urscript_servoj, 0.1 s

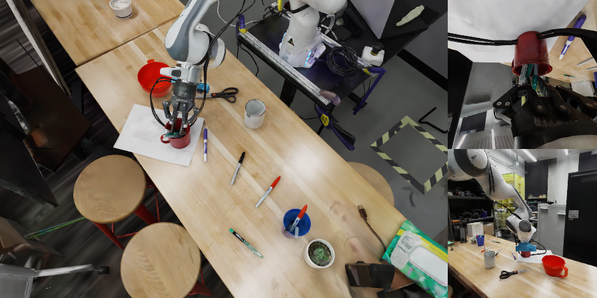R joints 2 19 -2 -122 110 151 -134, 669 42 105, 68 44 -59, -54 84 1, 27. Camera 886 531 962, -30 -34 -89, -75 66 0
servoj([0.0294, 0.3399, -0.0344, -2.1285, 1.9270, 2.6425, -2.3383])
rq_move(176)

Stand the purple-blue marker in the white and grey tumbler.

servoj([0.0296, 0.3357, -0.0343, -2.1343, 1.9262, 2.6449, -2.3356])
rq_move(177)
